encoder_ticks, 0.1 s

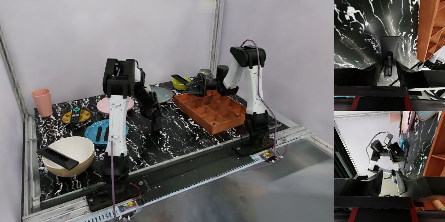R joints -9 114 44 68 -78 90, 363 -185 152, 36 93 -1, -2 0 -100, 40. L joints -31 122 91 -38 25 -18, 349 5 54, 8 -53 -84, -32 -81 49, 44. Camera -633 421 705, 78 -37 -51, -44 -90 0
1949,3345,2544,2826,1165,3068,40,1700,3436,3087,1621,2330,1842,44

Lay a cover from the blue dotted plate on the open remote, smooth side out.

1949,3345,2544,2826,1165,3068,40,1655,3463,3128,1543,2206,1850,28
